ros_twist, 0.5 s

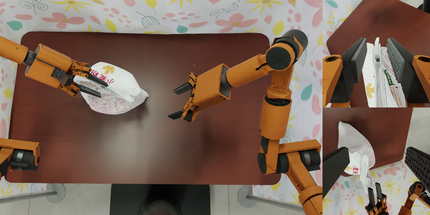R 377 -29 289, -9 58 -81, -96 18 23, 71. L 422 184 279, -16 -73 -66, -72 55 -43, 29. Camera 180 2 1048, 24 1 -97, 2 -100 0

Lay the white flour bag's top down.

right_twist: {linear: {x: 0.000, y: 0.000, z: 0.000}, angular: {x: 0.00, y: 0.00, z: 0.00}}
right_gripper: {position: 0.072}
left_twist: {linear: {x: 0.086, y: 0.003, z: 0.094}, angular: {x: 0.00, y: -0.01, z: 0.01}}
left_gripper: {position: 0.000}
